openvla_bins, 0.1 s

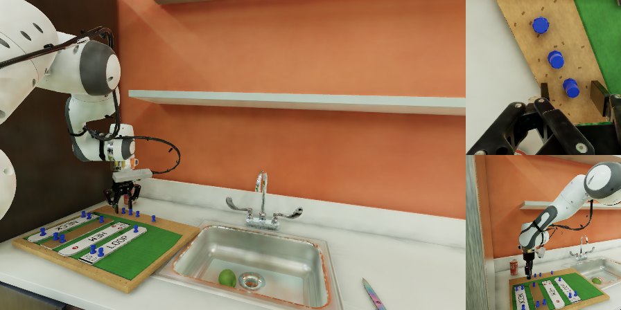R -446 222 927, -5 98 17, -69 9 -72, 46. Camera 532, 5 -99 -16

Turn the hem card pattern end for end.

129 122 127 128 128 128 139
